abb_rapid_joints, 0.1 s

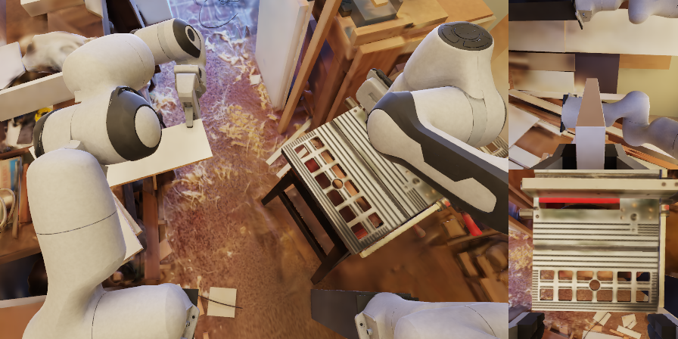R joints 7 -22 5 -146 2 123 113, 400 -215 265, -1 -1 -100, -84 -55 1, 77. L joints 12 56 -20 -70 -3 43 112, 475 254 149, -99 -8 -13, -12 -7 99, 15. Camera 72 62 852, 37 2 -93, 4 -100 0
T_ROB_R: MoveAbsJ [7.2,-22.3,5.5,-145.6,2.3,123.2,112.7], vmax, fine, tool0;
T_ROB_R: g_MoveTo 76.9;
T_ROB_L: MoveAbsJ [11.8,56.5,-19.9,-70.1,-2.9,43.3,112.2], vmax, fine, tool0;
T_ROB_L: g_MoveTo 15.4;

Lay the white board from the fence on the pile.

T_ROB_R: g_MoveTo 77.9;
T_ROB_L: MoveAbsJ [13.4,45.6,-22.6,-89.0,10.9,47.4,122.9], vmax, fine, tool0;
T_ROB_L: g_MoveTo 0.0;
